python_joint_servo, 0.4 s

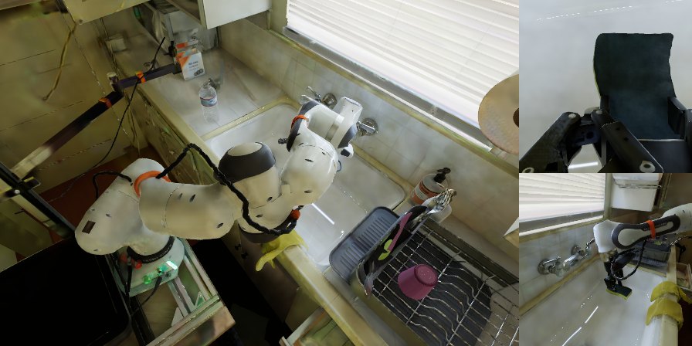R joints -56 67 70 -90 -58 90 31, 578 -75 162, -37 0 -93, 11 99 -4, 54. Camera 60 -463 1006, 36 50 -79, 81 -59 0
arm.servo_j([-0.980, 1.176, 1.214, -1.575, -1.005, 1.576, 0.547])
arm.gripper.move(0.054)

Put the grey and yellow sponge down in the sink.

arm.servo_j([-0.931, 1.229, 1.149, -1.615, -1.029, 1.697, 0.723])
arm.gripper.move(0.014)
